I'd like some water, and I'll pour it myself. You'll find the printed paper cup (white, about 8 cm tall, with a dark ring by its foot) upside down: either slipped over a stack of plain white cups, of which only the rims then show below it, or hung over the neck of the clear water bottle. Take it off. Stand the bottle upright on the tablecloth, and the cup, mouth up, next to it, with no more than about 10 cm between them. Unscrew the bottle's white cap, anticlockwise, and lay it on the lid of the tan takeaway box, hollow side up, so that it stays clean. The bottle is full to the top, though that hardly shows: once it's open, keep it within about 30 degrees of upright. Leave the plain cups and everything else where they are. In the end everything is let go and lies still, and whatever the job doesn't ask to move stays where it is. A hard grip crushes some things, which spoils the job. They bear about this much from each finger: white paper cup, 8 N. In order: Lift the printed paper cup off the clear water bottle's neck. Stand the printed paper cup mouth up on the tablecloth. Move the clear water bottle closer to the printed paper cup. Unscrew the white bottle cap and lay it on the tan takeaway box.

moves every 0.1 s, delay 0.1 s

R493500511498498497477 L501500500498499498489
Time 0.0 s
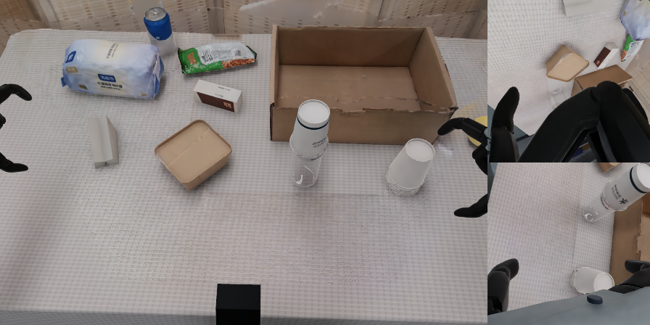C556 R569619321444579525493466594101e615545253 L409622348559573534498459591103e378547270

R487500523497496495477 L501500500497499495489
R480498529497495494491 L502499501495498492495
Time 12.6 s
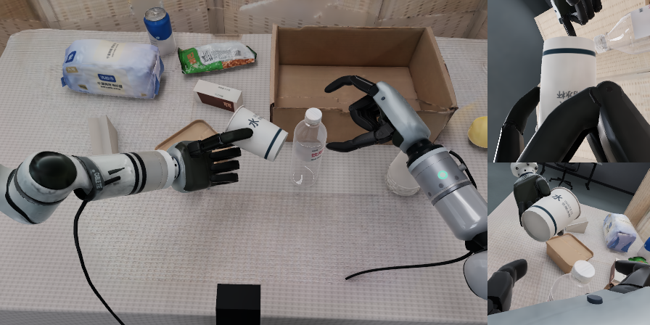C556 R533627353403523508502474597086e603578278 L499628347580461545510583554057e402560308

R511524511491494493500 L500509499508504509500
R509525509491494494500 L500509499508504509500
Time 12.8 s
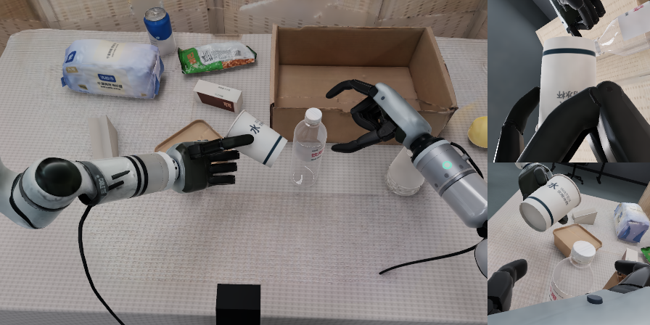C556 R537632356404528503498481598086e603575281 L499630346584463540507580559057e404560309

R508530508489493493500 L499511499510504510500
R508526508492494493500 L500509499508503508500
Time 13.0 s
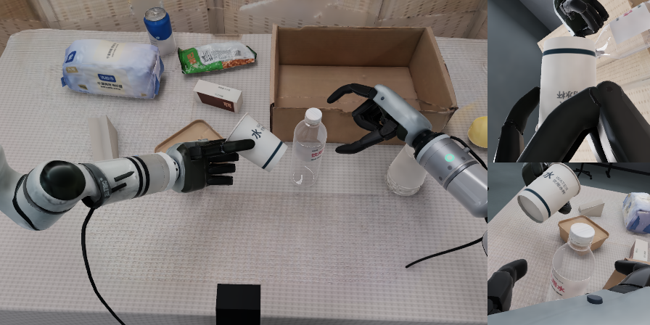C556 R538638357405531496493490599086e601573284 L499632346588467535503576565057e406560310

R506522506493495494500 L500510499509504509500
R504524504492495495500 L500513498512506512500
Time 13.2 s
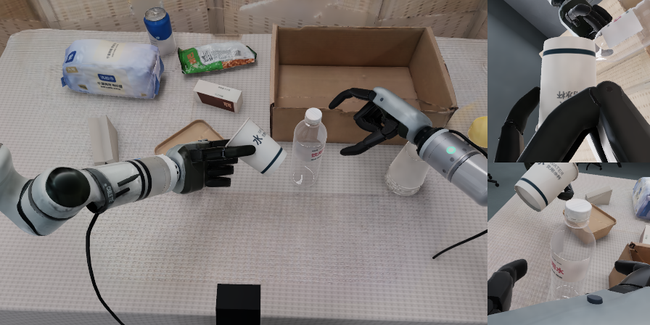C556 R540642359406534492489495599086e600573287 L499634345591470530501572569057e408561312

R502516502496497497500 L499515498514506513500
R499506499 L500515498514506513500
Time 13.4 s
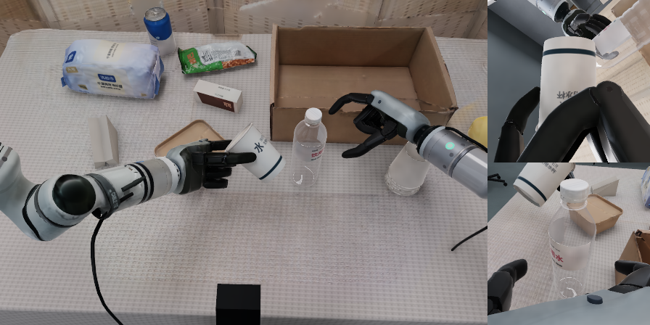C556 R541646360408536488487499599086e598573288 L499638344595476522498565576057e411562313

R498500499 L500515498513506513500
L500515498513506513500
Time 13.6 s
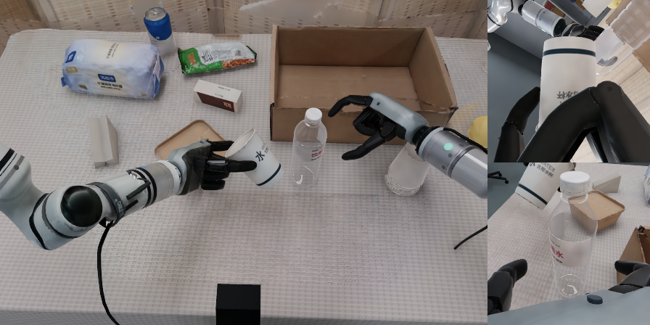C556 R541646359408536488487499599086e598573288 L499641344597484516496557582057e414564314

L500515498514506513500
L500514498514506513500
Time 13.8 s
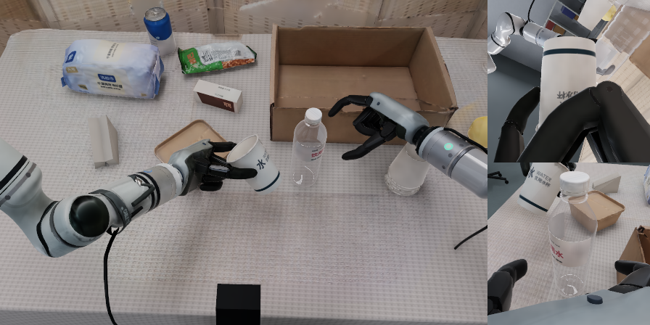C556 R541646359408536488487499599086e598573288 L499644343599492510495548588057e417567315

L501514498513506513500
L500514498513506513500
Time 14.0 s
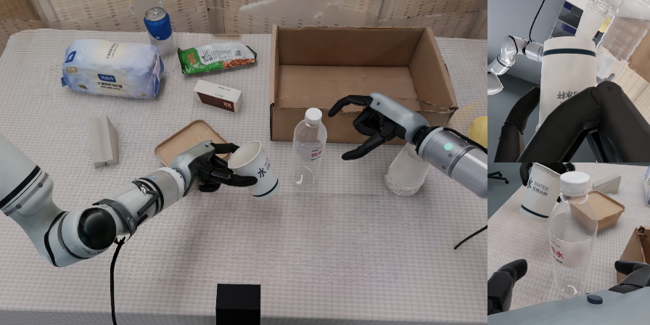C556 R541646359408536488487499599086e598573288 L499647342600501505496538592057e420569315

L500515498513506513500
L500515498514506513500
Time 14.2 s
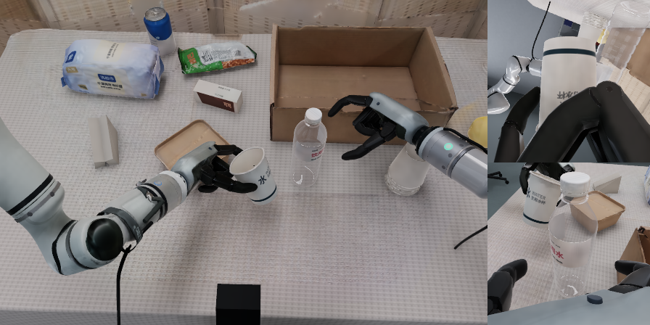C556 R541646359408536488487499599086e598573288 L499650342599510500497529596057e424572316

L501514497514506513500
L501514497514506513500
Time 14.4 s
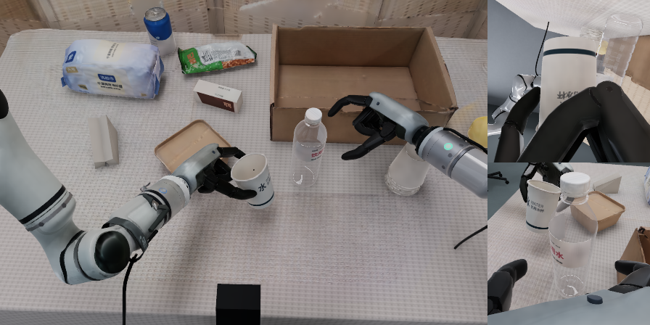C556 R541646359408536488487499599086e598573288 L499654341598520497499519598057e427575315

L501515498513506512500
L500515498512506511500
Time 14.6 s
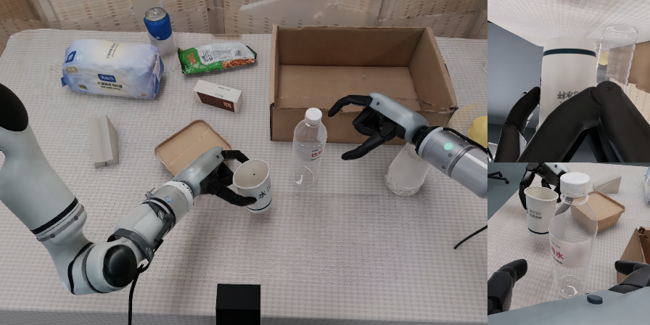C556 R541646359408536488487499599086e598573288 L499656340596527496501512599057e430578315

L500515498508504507500
L501513500505501504500
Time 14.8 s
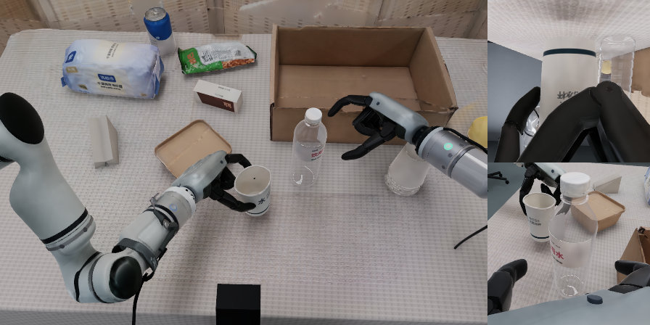C556 R541646359408536488487499599086e598573288 L499660340594535494505503600057e433582314

L500512501503500503500
L499509501
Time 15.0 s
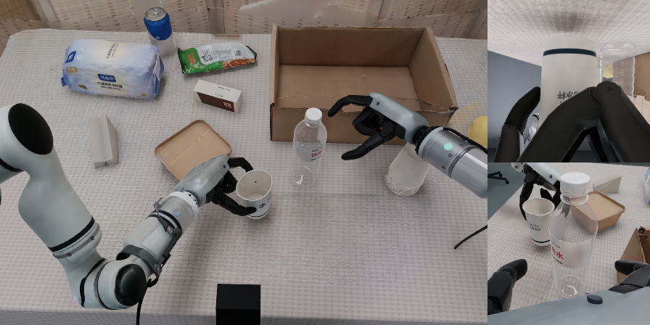C556 R541646359408536488487499599086e598573288 L499662340593536494506502600057e434584313

L498506501501501501500
L500506500
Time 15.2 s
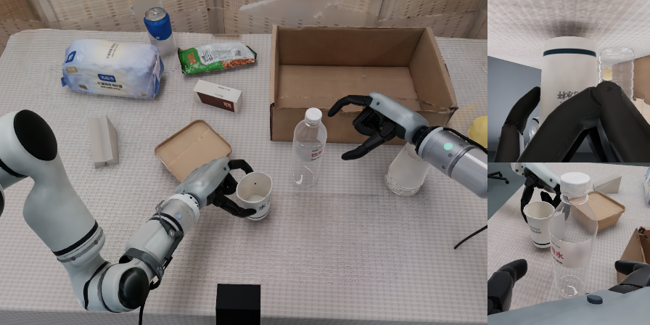C556 R541646359408536488487499599086e598573288 L499664340593537494506501600057e434585312

L500506501
L500506500
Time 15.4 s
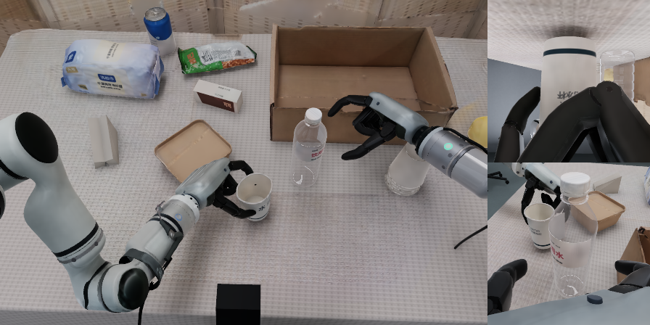C556 R541646359408536488487499599086e598573288 L499665340592538494507500600057e434586312

L499506501
L500505500
